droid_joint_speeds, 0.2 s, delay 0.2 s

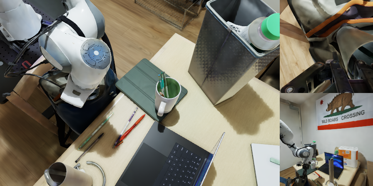R joints -5 25 -1 -123 -13 124 29, 448 -86 91, -41 -13 -90, 40 87 -30, 22. Camera 837 -195 758, -28 34 -90, 78 62 -1

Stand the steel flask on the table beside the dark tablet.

[0.00, -0.01, 0.00, 0.02, 0.01, -0.04, -0.02, 1.00]
